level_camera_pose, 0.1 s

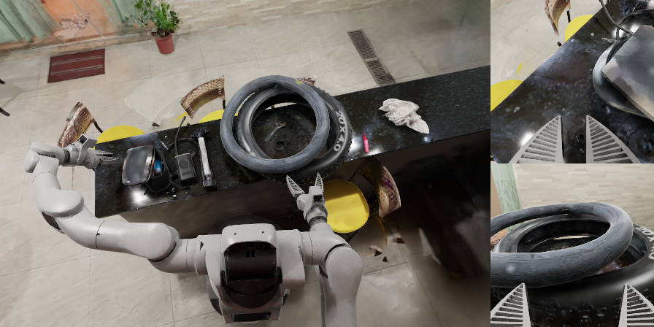R 238 1083 493, -7 39 92, 100 0 8, 118. L -617 1137 618, 31 85 43, 79 2 -61, 29. Camera 1231, 0 89 46, 100 1 0
R559771373493539592600500508118 L346784405531585543579502439029

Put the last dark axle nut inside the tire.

L345787401532584544580502440031
